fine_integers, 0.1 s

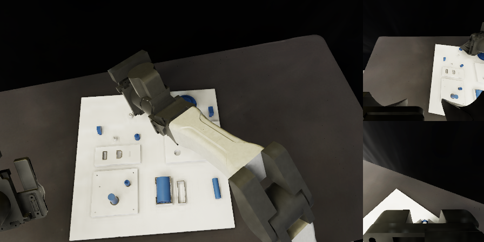R 588 22 54, 78 36 -51, 41 -91 -1, 12. L 336 251 210, 71 0 -70, -1 -100 -1, 74. Camera 146 -1 754, 44 -11 -89, -25 -97 -1
58768,2167,5436,-25016,-5340,-14239,1246,33640,25066,20953,-28920,272,-12088,7372

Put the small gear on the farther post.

58632,2184,4447,-25054,-5052,-14047,0,33641,25067,20953,-28920,271,-12087,7376
